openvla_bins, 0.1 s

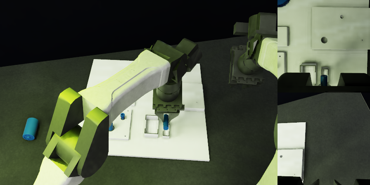R 283 -19 831, 6 11 99, 99 9 -7, 30. L 75 74 806, 5 39 92, 100 3 -6, 11. Camera 717, 0 -66 -75

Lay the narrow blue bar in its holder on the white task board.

128 128 128 128 128 128 104 128 129 129 128 128 128 0
